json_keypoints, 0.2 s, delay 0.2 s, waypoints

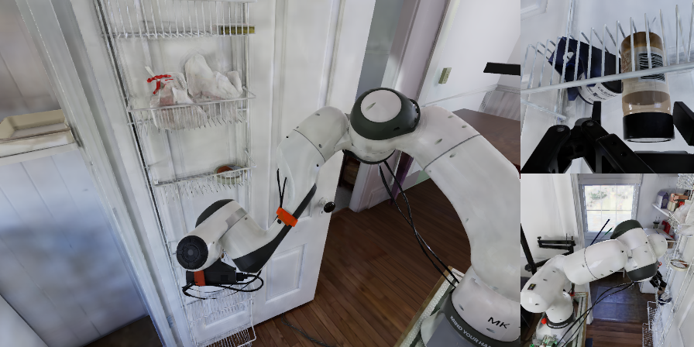R 622 264 14, 57 -46 -68, 63 78 -1, 70. Camera 67 536 647, 66 -54 -52, -63 -77 0
{"arm": {"points": [553.8, 319.8, 96.2, 593.7, 229.4, 14.7, 649.9, 299.3, 14.1]}}

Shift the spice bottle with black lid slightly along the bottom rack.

{"arm": {"points": [561.3, 321.9, 87.3, 602.7, 232.5, 5.3, 658.1, 303.9, 5.2]}}
